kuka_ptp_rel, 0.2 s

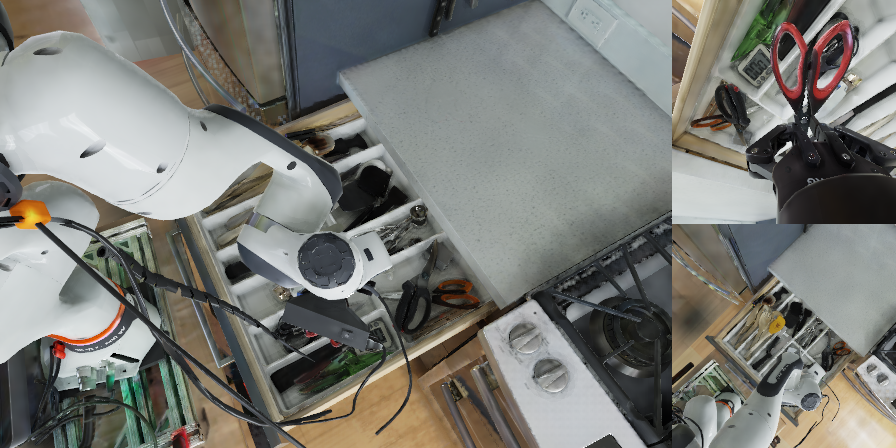R joints -40 6 27 -152 41 161 -99, 427 -87 -34, 17 22 -96, -73 69 3, 24. Camera 299 -345 783, 18 41 -89, 92 -39 1

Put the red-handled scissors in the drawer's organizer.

PTP_REL {A1 -0.32, A2 3.33, A3 0.22, A4 0.55, A5 1.99, A6 2.62, A7 -2.78}
GRIP(0.0)
